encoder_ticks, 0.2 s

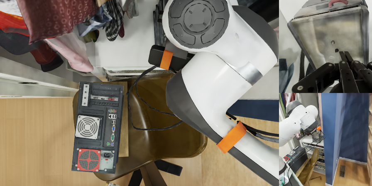R joints -41 54 79 -113 -86 116 63, 623 241 182, 39 -9 -92, -14 98 -16, 6. Camera 372 317 731, 5 -7 -100, 37 -93 8
1577,2668,2949,766,1070,3369,2767,6

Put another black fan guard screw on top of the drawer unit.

1574,2686,2948,774,1068,3376,2755,0
